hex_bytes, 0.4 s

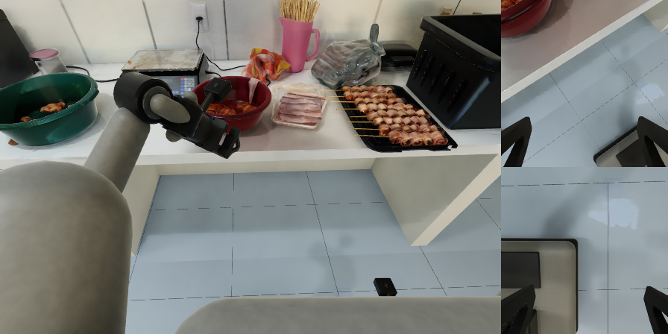R 342 793 170, 1 96 29, 100 -1 0, 89. L -75 370 453, 34 77 54, 84 1 -54, 89. Base. Camera 541, -1 71 70, 100 1 0

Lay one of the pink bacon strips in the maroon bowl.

80080080080080080002584F85F7C677C82C85A027800800800
